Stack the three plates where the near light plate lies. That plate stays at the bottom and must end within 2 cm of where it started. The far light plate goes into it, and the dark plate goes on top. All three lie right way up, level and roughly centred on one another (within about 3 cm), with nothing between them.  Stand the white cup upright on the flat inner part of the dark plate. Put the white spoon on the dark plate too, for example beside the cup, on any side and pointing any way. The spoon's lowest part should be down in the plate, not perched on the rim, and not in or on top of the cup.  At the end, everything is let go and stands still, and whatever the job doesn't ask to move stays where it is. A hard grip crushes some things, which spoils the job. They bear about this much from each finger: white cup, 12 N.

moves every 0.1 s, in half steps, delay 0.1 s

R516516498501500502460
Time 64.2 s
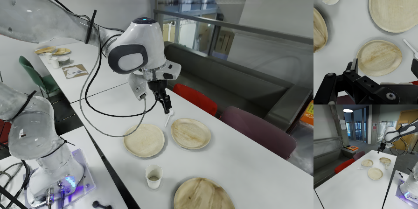C538 R510606378519598509461499592087e389514332

R530532496502500501460
R564566493513500509460
R595594491523500515460
R624616490533500522460
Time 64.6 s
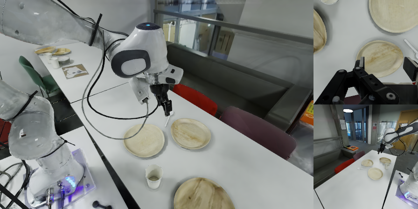C538 R512611377516598512461495592062e394513334

R644628489538500525467
R658634489540500527476
R663636490538500527485
R661636492539496529494
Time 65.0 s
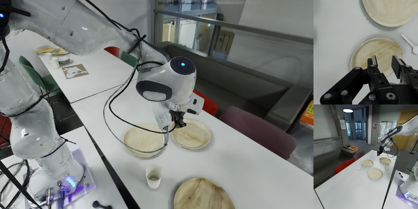C538 R527628375504594533466471589028e418515343

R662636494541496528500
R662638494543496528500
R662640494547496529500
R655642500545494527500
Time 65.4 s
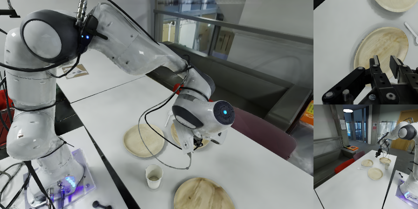C538 R545647373491586551473449582024e449530353

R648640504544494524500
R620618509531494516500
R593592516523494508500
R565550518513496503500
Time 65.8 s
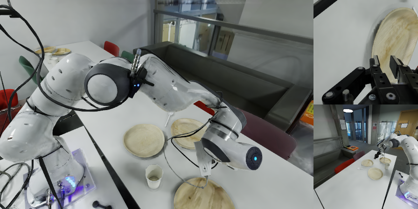C538 R561668371481574565480433571024e472555349

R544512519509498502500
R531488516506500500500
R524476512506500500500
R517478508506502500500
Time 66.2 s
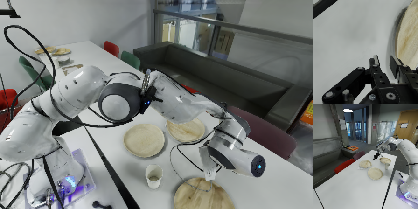C538 R566674373480573566479431570024e477566347

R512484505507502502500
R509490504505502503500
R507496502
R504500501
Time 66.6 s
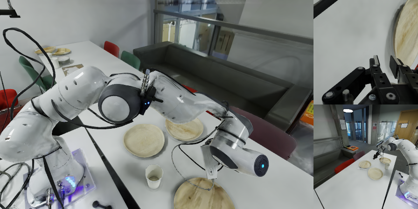C538 R568672373480571567480430568024e478566347

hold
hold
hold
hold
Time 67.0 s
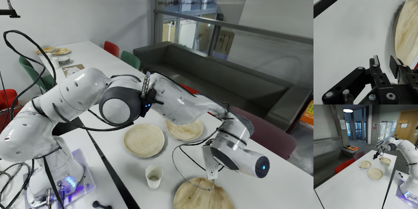C538 R568672373479571568480429568024e478568346

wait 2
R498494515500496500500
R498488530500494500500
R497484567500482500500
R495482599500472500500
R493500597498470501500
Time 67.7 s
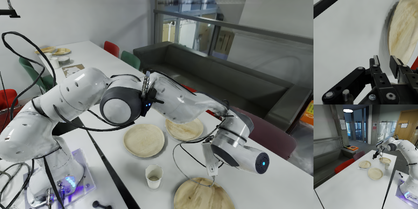C538 R568670379477569569478427565024e478568347

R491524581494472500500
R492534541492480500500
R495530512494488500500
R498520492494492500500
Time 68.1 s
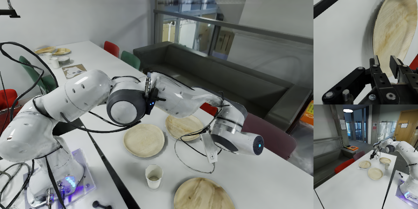C538 R567670393470568567471427562024e479572351

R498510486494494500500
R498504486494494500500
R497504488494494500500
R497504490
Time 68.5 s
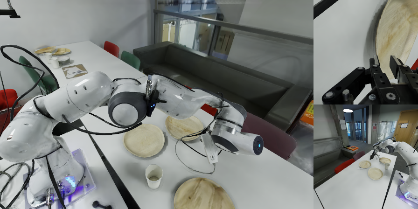C538 R567671392469569565470428562024e479574351

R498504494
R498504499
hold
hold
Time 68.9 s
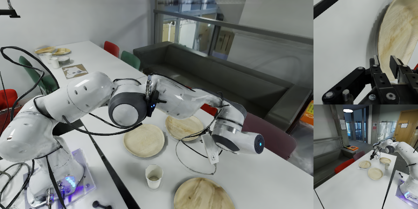C538 R567672391468570563469429563024e480575351

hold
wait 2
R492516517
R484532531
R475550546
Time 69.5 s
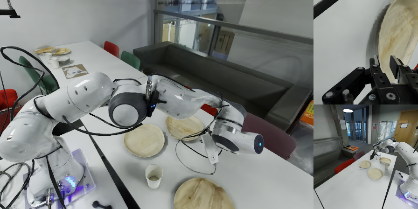C538 R566672392467570564469428562024e480575352

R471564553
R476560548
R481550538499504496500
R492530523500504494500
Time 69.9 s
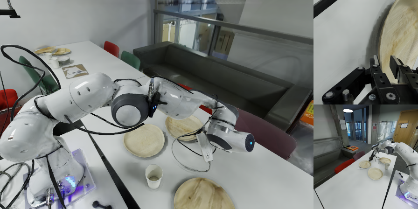C538 R562680399465569563469428562024e480577354

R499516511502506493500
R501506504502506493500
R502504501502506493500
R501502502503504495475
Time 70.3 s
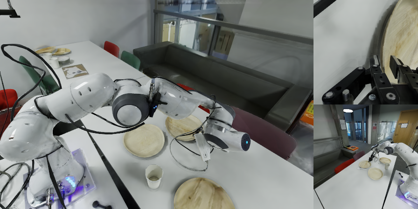C538 R562682401465570562469428563024e480578356

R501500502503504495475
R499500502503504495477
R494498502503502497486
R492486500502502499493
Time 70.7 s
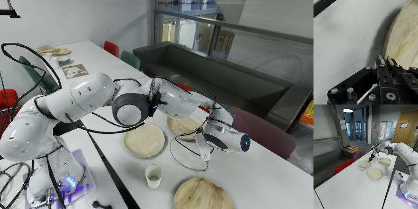C538 R563682401468570564469429562006e479577356

R489472499500500500494
R494444500500500500494
R496420499
R493418498
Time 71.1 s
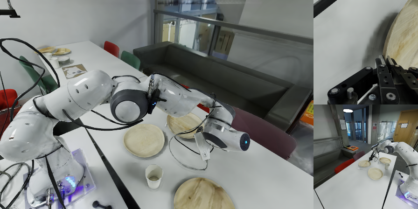C538 R563679401469570565468428562006e479574356

R491426496
R486452493497500505494
R482476494496498507494
R481494493496498509494
